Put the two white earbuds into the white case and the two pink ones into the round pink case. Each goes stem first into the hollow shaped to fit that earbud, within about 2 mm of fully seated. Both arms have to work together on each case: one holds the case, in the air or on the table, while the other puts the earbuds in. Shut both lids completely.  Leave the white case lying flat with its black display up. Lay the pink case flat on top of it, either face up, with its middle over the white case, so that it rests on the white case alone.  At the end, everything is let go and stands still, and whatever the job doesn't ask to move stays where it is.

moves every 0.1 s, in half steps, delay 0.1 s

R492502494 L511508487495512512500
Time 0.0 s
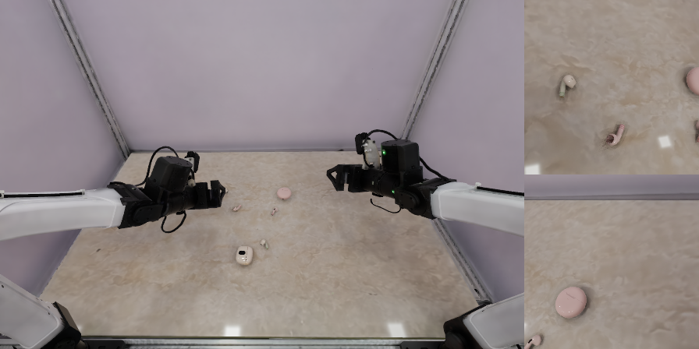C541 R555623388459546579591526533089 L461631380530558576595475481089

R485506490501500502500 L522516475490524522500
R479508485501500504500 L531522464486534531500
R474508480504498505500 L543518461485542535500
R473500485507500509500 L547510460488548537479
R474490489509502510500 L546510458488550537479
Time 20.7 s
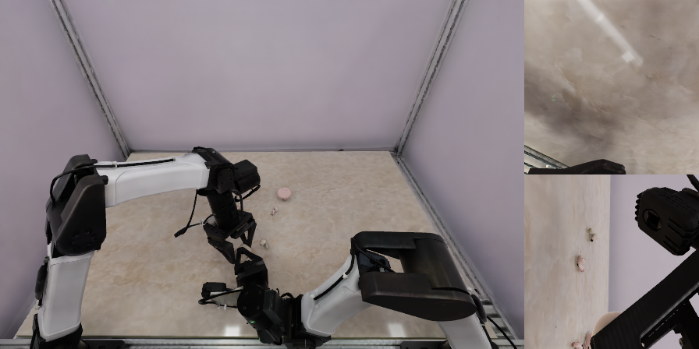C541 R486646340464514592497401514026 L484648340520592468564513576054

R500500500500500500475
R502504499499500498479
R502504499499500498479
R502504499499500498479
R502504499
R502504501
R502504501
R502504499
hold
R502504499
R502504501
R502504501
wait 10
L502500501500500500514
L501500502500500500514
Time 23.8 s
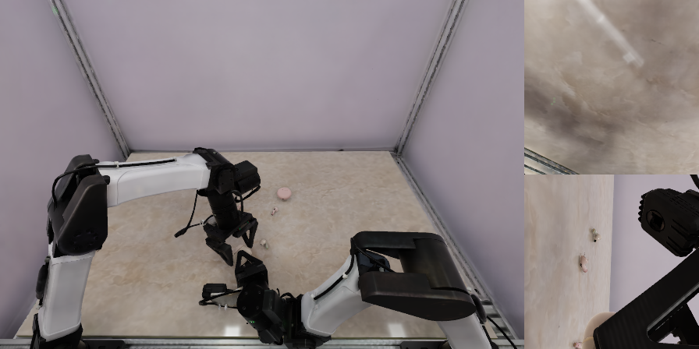C541 R486647340463516592495401515023 L484648340520592468564513576066

R508486500495498518490 L479432523508506491500
R514484498491496527490 L466430520511510487500
R517476495485492542490 L456434515517516481500
R518458497482490553490 L457422510525522472500
R515438496479488564490 L460416507534526465460
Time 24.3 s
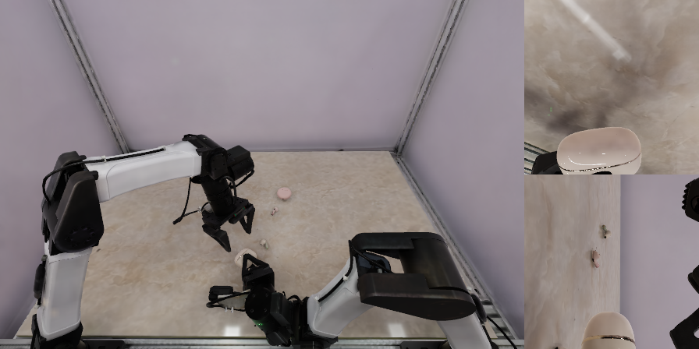C541 R491651339461518590502402520023 L481639346526593473568502573066

R510426497477488571490 L470418511537528462460
R505424496475486572490 L477426515539530462460
R503430497475486572490 L482432518540530464480
R500432500474484568490 L486434516542530463486
R498430501474484568490 L489432513542532463500
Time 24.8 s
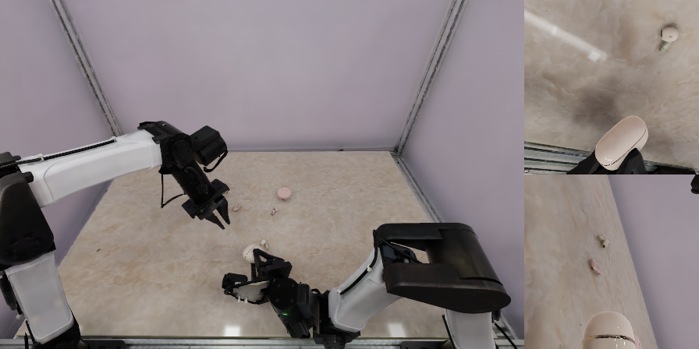C541 R495645339452516586529410533023 L475628349539591487575477562009

R493426504474482568490 L494430514543534463500
R491422505474480568490 L498428515546534464500
R486420508474480568490 L500430515548534465500
R484420511473478566490 L503432512548534465500
R481416514473478566490 L505432511549536467500
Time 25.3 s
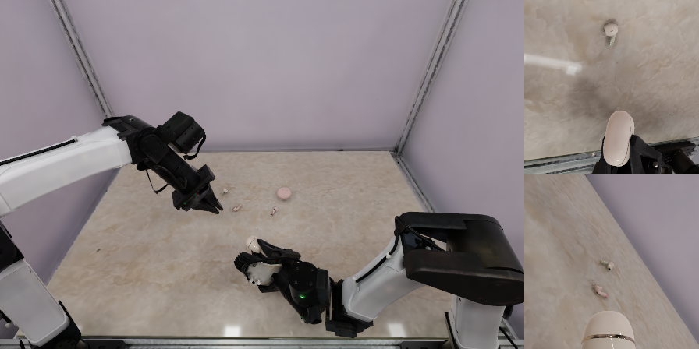C541 R496638342442512581552430548023 L473619352552585500578452540007

R480414516473476566490 L508432512551536467500
R477410521472476564490 L512436513551536469500
R472408525472476564490 L513440511551536469500
R468400532473476566490 L517444510551534469500
R461390538475474567490 L519446509553534468500
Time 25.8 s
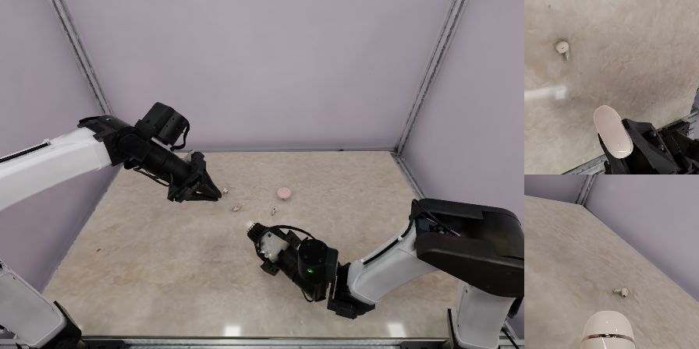C541 R495631350433506574567461563023 L474611356566575510574434509007

R460390541477476565490 L521454509549530469500
R463396538481476557490 L521458509546526470500
R466408528483478551490 L521462507540522472500
R471430515490480536490 L516464504531518477500
R474442512492484529490 L515466502529516479500
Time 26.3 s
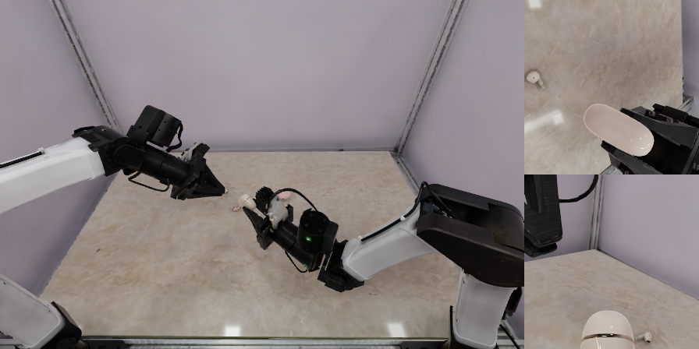C541 R491620358428496569569488571023 L476609357574566514568427488007

R476450511493486525490 L515468502527514480500
R479452514494488523490 L512474499526514480500
R480458516495488520490 L512474497524512481500
R481464514497490518490 L512472497524512481500
R481470507498490513490 L510468497522510481500
